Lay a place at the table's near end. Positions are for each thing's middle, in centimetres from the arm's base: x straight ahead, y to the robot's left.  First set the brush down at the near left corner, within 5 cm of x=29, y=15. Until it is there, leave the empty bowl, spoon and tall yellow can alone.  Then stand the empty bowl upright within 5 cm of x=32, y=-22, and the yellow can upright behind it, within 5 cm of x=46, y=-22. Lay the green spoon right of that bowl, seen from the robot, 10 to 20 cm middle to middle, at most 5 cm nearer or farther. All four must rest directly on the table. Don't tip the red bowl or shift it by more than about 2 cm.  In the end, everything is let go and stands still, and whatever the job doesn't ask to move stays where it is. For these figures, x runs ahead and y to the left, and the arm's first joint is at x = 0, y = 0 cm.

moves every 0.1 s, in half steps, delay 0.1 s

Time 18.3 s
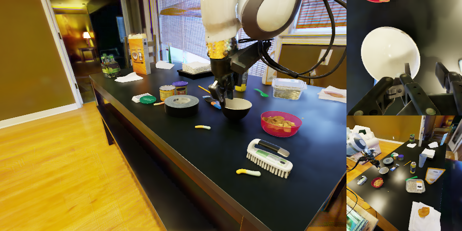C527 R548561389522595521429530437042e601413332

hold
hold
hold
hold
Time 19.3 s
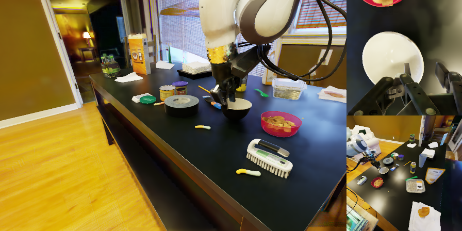C527 R551566389526595519430532436042e599416335

R497546512
R493530510503498505500
R490516507503498505500
R489508505505498506500
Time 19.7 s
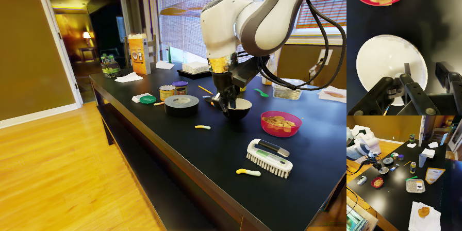C527 R552572390526595519430532436042e597419338

R489504505505498506500
R491504504503500507460
R492504502503500505460
R496504502502500504462
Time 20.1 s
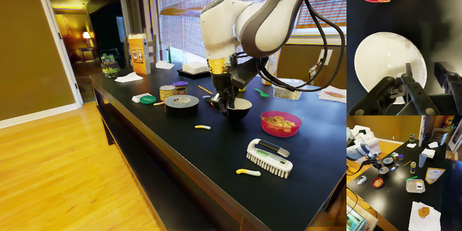C527 R551572391525595520430532436028e596419339

R497504499502500504472
R499502498501500502483
R501502497500500500493
R502482495
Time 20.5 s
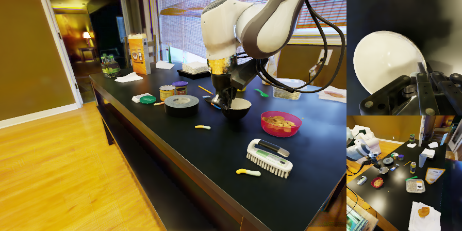C527 R550572392524595521429532437004e596420339

R502462495
R502432495
R502404495
R506410493
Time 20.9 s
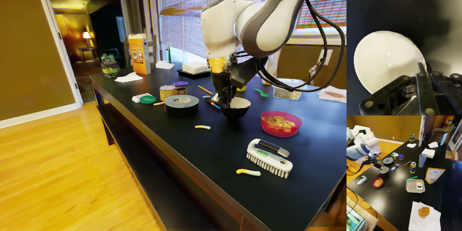C527 R549569392522595521429531437004e597418337

R513428490
R520452486
R522470485496500495497
R520476486496500495497
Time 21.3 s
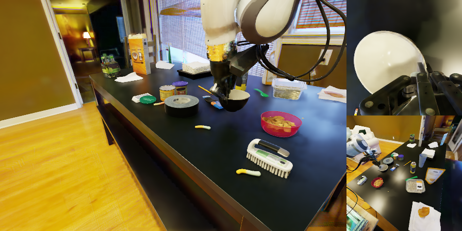C527 R548563392521595523429531437004e600415334

R517476490496500495497
R513476494
R507480497
R504488498
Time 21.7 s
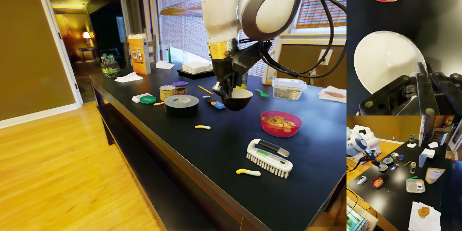C527 R550561391523595521429531437004e601414333

R502496499
hold
R498504501
R498504501
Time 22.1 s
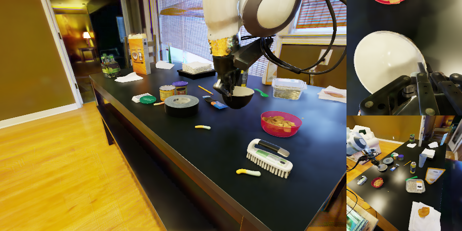C527 R551560391524595521429531437004e602413332

R496504502
R496504502
R496504502
R496504502
R496504502
R496504502
R520500510500508500497
R544498519500514500497
R570494527500524500497
R588488527500528500497
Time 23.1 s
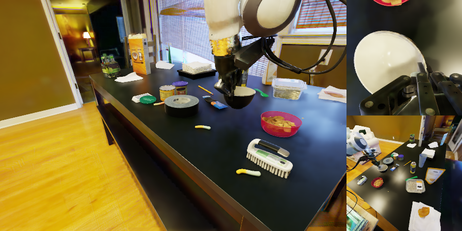C527 R554560393524595519426531440004e603412332

R597482523502534499497
R598476516503536501497
R598472507503538501497
R598470503504542500497
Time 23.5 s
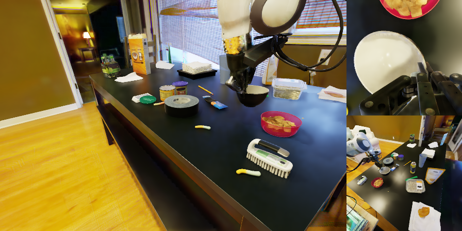C527 R568559397527595514417530453004e607411332

R599472496504544500497
R600474493504544498497
R600478487504544498497
R599482485504546498497
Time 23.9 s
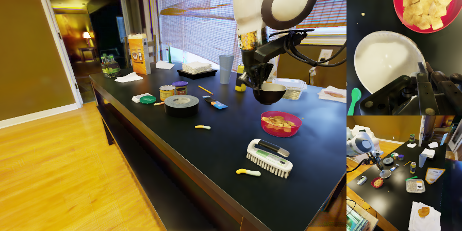C527 R582558398530595508410531471004e612409330

R599488480504546500497
R597492477504544500497
R594504474504542500497
R588512470504540500497
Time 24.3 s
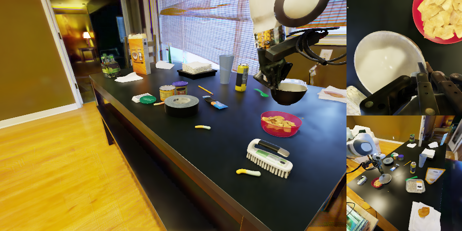C527 R596558395532595501406532490004e616407329

R571528473505536502497
R553536477506532504497
R539538484506526504497
R523542492505520502497
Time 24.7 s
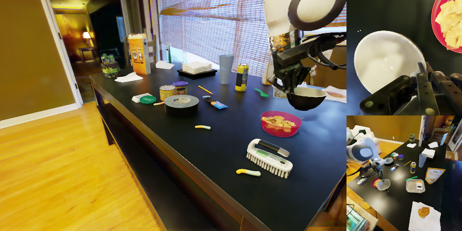C527 R606562391532595496406532505004e618407330

R511542499505514502497
R504540505505510502497
R503536507505508502497
R503530512504506500497
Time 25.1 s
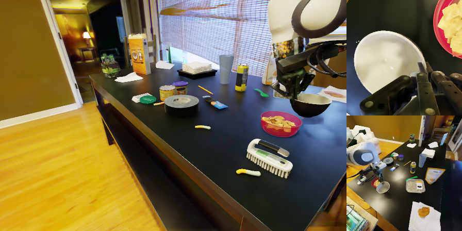C527 R608567389531595494406532511004e617409333

R504526514506504499497
R503526516506502499497
R502524519506502499497
R501520517506502499497
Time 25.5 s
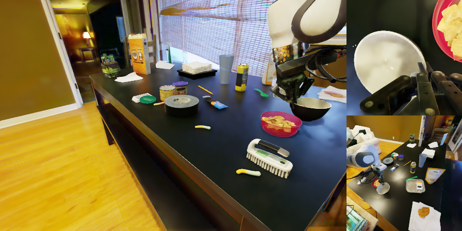C527 R608570389531595493406532512004e616410336

R502514519506500499497
R501510517506500499497
R503508516506500499497
R503508516506500499497
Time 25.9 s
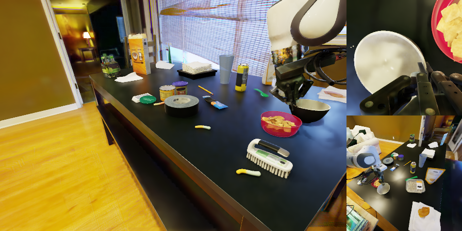C527 R608571389531595493406532512004e615411337

R503508516506500499497
R502508514
R500506509
R497504504502500499538
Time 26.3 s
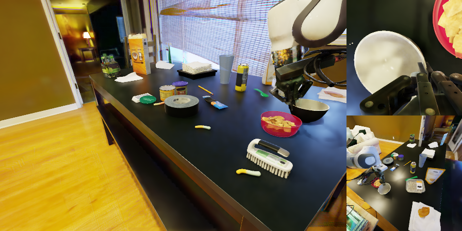C527 R608572391531595495406531513004e615412338

R498502501502500499538
R499502498500500500536
R501502497500500500526
R501502497498500501516
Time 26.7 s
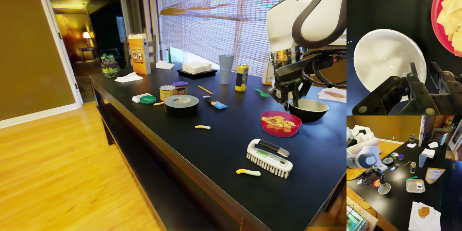C527 R608572391531595496406532513036e615412338

R501502497500500500506
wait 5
R491474500
R483446501
R478420504
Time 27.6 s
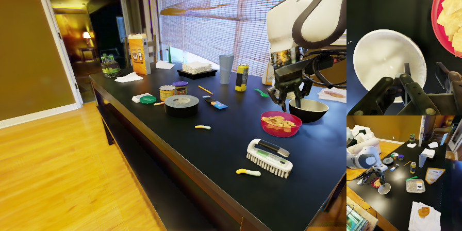C527 R607572392531595496406531513042e615411336

R475398503498500501500
R480396518497500504500
R486402535496500506500
R490424555494500507500
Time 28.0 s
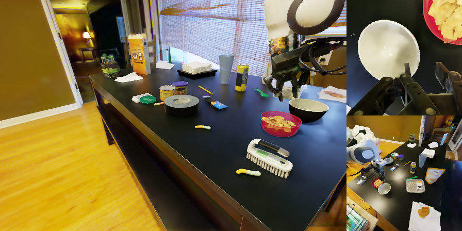C527 R604560396530595498406530515042e617408331

R492442568494498507500
R493460576493498508500
R491472581493498508500
R491480584491500509500
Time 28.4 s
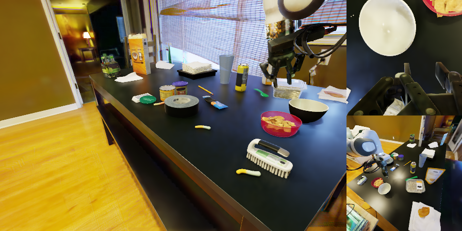C527 R603552408526597500404526515042e618407330

R488488587492500511500
R487490590492498511540
R485490591492498511540
R484490589492498511540
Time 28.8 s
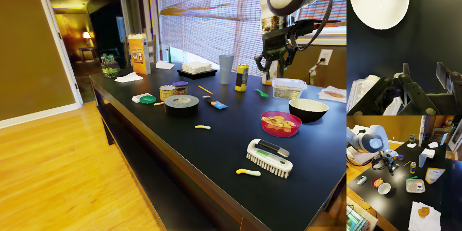C527 R602550422522598501403521515055e618410335

R482490590492498511533
R480490589491498513524
R478490590491498513514
R475490589492498515500
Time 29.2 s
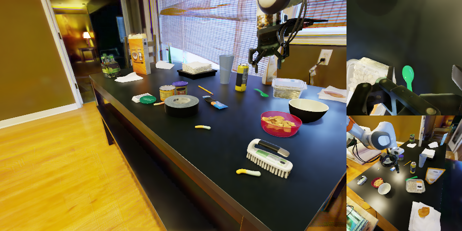C527 R601547436518598502403517515088e617414342

R473490590492498515500
R473490590492498515500
R472490590492496515500
R472490590492496515500
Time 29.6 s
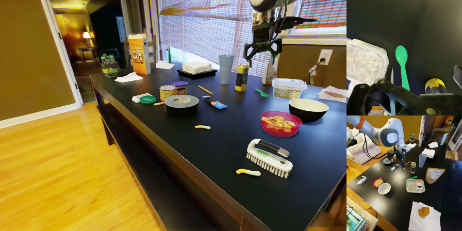C527 R600545450513599503402513516088e616419349

R470492591492496515500
R470492591492496517500
R469492590491496518500
R472496564492496515500
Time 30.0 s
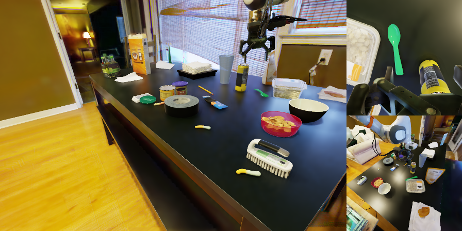C527 R598543463509600503402509516088e616426355

R472496559491496513500
R473496550491496513500
R472494548491496513500
R473496537491496513500
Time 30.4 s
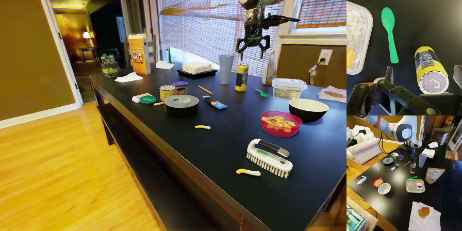C527 R598542472507600503401507516088e616432361

R475502532493496512500
R476506524493496512500
R476508520493496512500
R476508515491496513500
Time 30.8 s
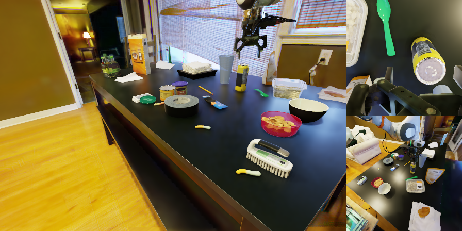C527 R597542478506600503401506516088e616437364

R477508513491496513500
R477506513491496513500
R479506512493496512500
R479504507493496512500
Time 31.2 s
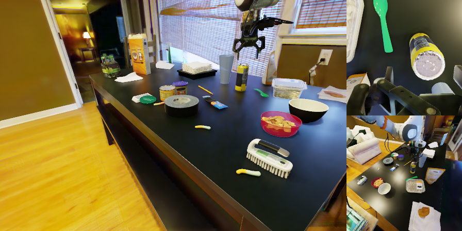C527 R596543481505600503401505516088e616440366

R478502501493496512500
R480500494490496511500
R481500491490496511500
R480498490492496511500
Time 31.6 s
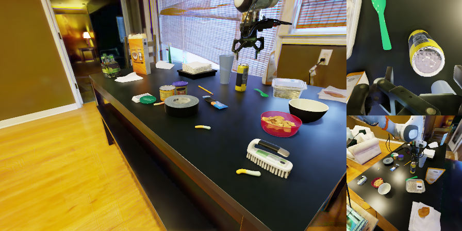C527 R596544482505600503401505516088e616442368

R480498490492496511500
R485498492493496510500
R491500495496498506500
hold
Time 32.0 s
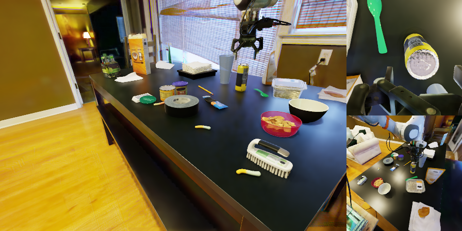C527 R594543481501600500401501514088e616443368

hold
hold
hold
hold
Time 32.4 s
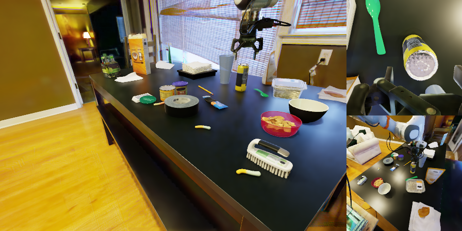C527 R594544481500600500401500514088e617443368

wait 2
R498522501
R495546504
R495564504
R494572507
R494562511
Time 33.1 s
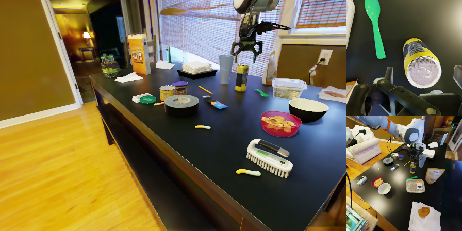C527 R594551480500600498401501514088e616446370

R495548513
R495528513
R495512513
R495504513
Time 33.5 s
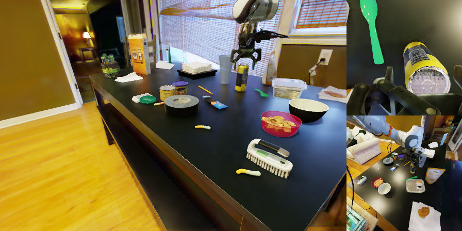C527 R594557480500600497401501514088e616449371

R495502513
R495502513504500500460
R495504509504500500460
R498506505502500499460
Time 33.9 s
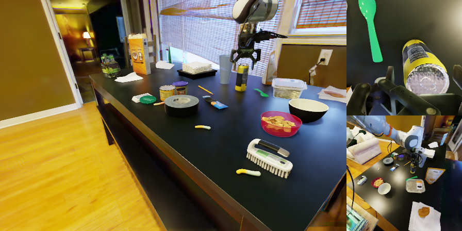C527 R593557481500600499401500514075e616449371

R499504503502500499460
R503482501500500500460
R503462501500500500460
R503432501500500500460
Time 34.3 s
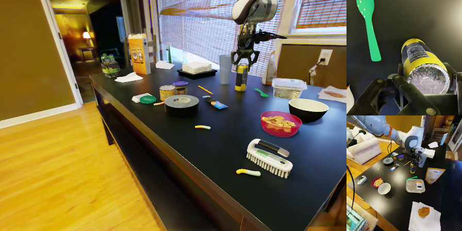C527 R593557481500600500401500514058e616449371

R502404499499500498460
R506410493
R507428486
R507452481
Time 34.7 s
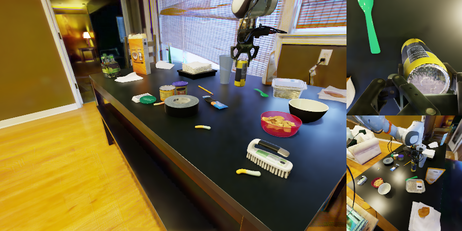C527 R592549484499600502401499514059e616448370

R509468481
R509476481
R509476481
R508476483
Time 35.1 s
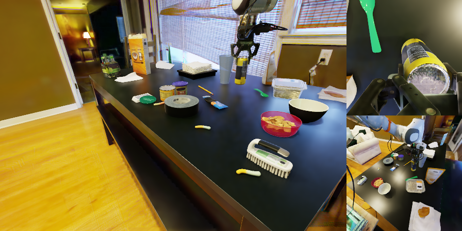C527 R592547483500600500401500514059e616446370

R506478489
R503486492
R501496493
R501504493
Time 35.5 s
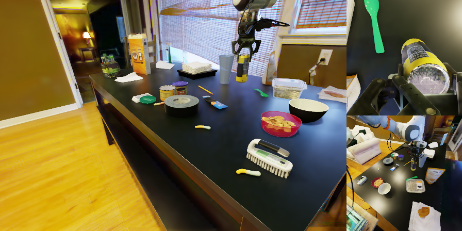C527 R593544482501600499401501514059e616445369

R500506496
R500506500
hold
R500500504
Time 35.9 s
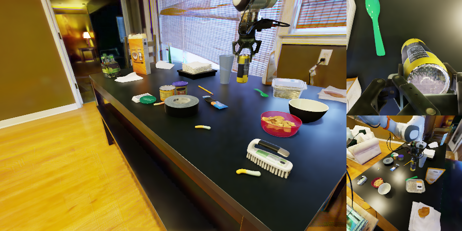C527 R593545481501600498401501514059e616444369

R498498505
R498498505
R498500505
R500500504
R500502504
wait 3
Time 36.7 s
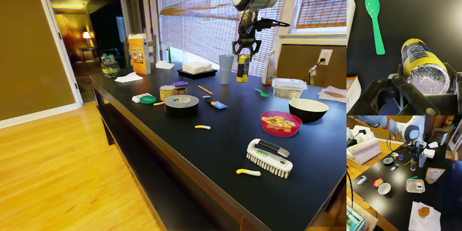C527 R593545481501600499401501514059e616444369

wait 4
R502500477
R504502452
R508500423
R511496405
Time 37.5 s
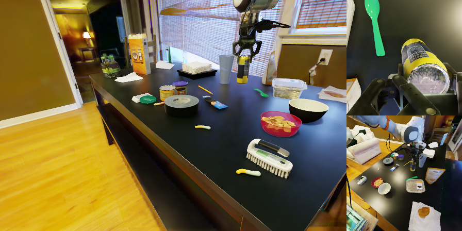C527 R594546478500600500401500514059e616440367

R512490393
R511486387
R511486387
R511488387
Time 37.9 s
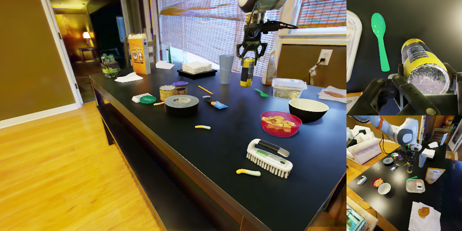C527 R595547465500600499401500513059e617430360

R511488387
R510488389
R509488392
R508486395
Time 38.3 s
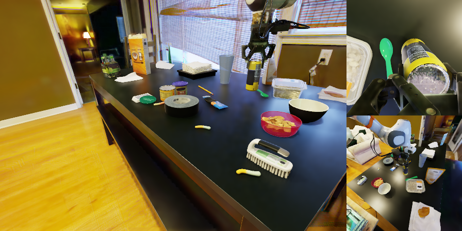C527 R597547450501600498401501514059e618421351

R507486397
R506484400
R507486402
R506488404
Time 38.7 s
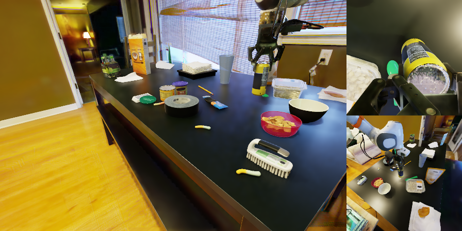C527 R599548436501600498401501514059e620414343

R504498414
R504504428
R501506445
R497510466
